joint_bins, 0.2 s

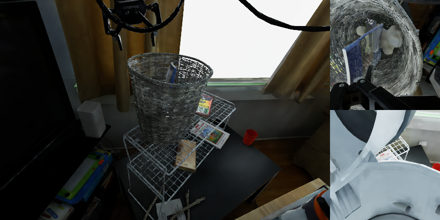R joints 1 20 46 -77 -17 84 56, 491 358 723, -7 -13 -99, 19 97 -14, 88. Camera 22 457 869, 73 -31 -61, -35 -94 6

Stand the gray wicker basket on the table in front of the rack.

136 134 126 136 122 124 131 255
